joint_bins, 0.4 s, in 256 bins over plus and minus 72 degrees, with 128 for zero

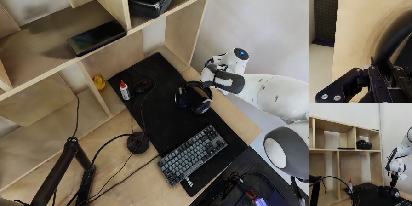R joints -23 51 -9 -85 26 145 -57, 663 -367 41, 23 1 -97, -14 99 -2, 18. Camera 441 219 885, 34 -30 -89, -65 -76 1

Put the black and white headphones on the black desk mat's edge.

129 128 127 128 128 128 128 1
